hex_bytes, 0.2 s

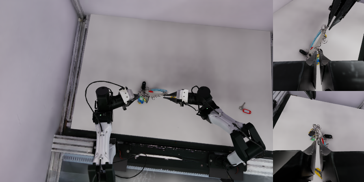R 149 1218 264, -98 12 13, 10 -20 97, 3. L -2 1176 255, 90 22 38, 40 -3 -92, 3. Camera 1369, 0 97 23, 100 0 0

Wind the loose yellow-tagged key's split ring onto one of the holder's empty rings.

84A83282F7E981F891FFF800800800800800800F9E
